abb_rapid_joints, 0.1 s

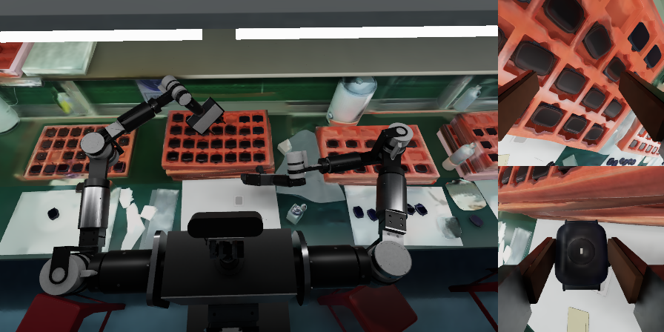R joints -4 73 -2 -116 49 57 103, 416 -57 151, 41 60 -68, 27 -80 -54, 40. L joints -12 88 5 -54 76 -70 91, 635 70 227, 24 -33 -92, 57 -71 40, 62. Camera -146 -42 1271, 49 -2 -87, -3 -100 1
T_ROB_R: MoveAbsJ [-4.2,73.2,-1.8,-115.5,48.7,57.2,102.5], vmax, fine, tool0;
T_ROB_R: g_MoveTo 39.9;
T_ROB_L: MoveAbsJ [-11.9,87.7,4.9,-53.7,76.5,-69.5,90.6], vmax, fine, tool0;
T_ROB_L: g_MoveTo 61.5;

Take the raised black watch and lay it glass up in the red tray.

T_ROB_R: MoveAbsJ [-5.9,65.9,1.6,-116.8,51.4,47.2,104.9], vmax, fine, tool0;
T_ROB_R: g_MoveTo 28.7;
T_ROB_L: MoveAbsJ [-9.4,82.4,0.5,-59.8,72.2,-67.3,78.0], vmax, fine, tool0;
T_ROB_L: g_MoveTo 60.9;
